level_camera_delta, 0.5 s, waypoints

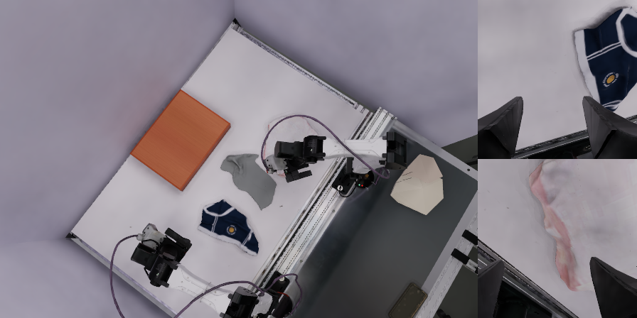R 220 1293 216, -18 98 -12, -32 6 95, 84. L -208 1246 -94, -2 94 34, 61 -26 75, 59. Camera 1394, 0 98 18, 100 0 0

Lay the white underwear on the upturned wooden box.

R536519514523481485500 L499502500500500500499
